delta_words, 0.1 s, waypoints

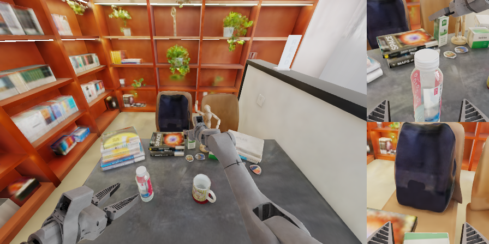R 51 521 699, -20 50 84, 97 0 23, 83. L -203 478 269, 36 50 79, 91 0 -42, 85. Base. Camera 649, 0 55 84, 100 0 0

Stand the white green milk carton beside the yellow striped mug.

R right 0 tipaway 0 close 6 L right 0 tipaway 0 open 1
